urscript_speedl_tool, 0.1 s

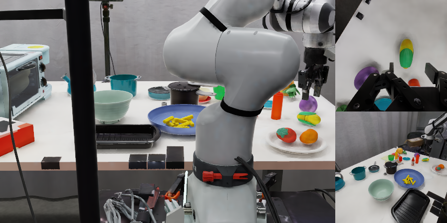R 482 382 1335, 1 100 0, -78 0 -63, 64. Camera 480, 0 31 95, 100 0 0

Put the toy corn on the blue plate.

speedl(in_tool([-0.003, 0.008, 0.155, -0.03, 0.00, 0.02]), a=5)
rq_move(69)
